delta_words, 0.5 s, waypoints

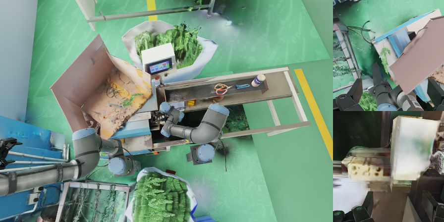R -33 1499 462, -7 98 16, -97 -3 -23, 68. L -755 892 65, 4 98 20, 32 -20 92, 87. Camera 1447, 0 95 30, 100 0 0

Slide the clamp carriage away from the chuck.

R down 34 away 5 tipaway 0 close 1 L right 0 tipaway 0 open 1
